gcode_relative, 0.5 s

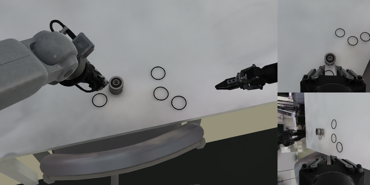R 459 -272 105, 10 90 -42, -5 -41 -91, 12. L 540 30 121, 18 -33 -93, -86 -50 1, 28. Camera 119 26 1093, 35 -8 -93, -22 -98 0

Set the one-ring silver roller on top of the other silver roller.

T1 G91 G1 X0.0 Y0.0 Z0.0 A0.0 B0.0 C0.0 S13.8
T2 G91 G1 X-13.1 Y23.1 Z20.7 A0.0 B-0.1 C0.0 S28.4
